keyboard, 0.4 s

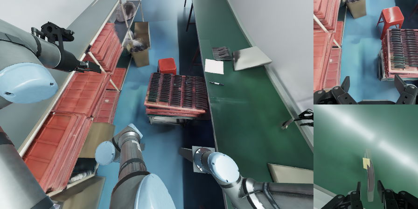R 934 646 131, 0 100 0, -51 0 86, 35. L -339 330 333, 3 88 47, 100 2 -9, 88. Camera 1009, -4 92 40, 100 5 0

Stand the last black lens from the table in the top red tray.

R> f37 w3
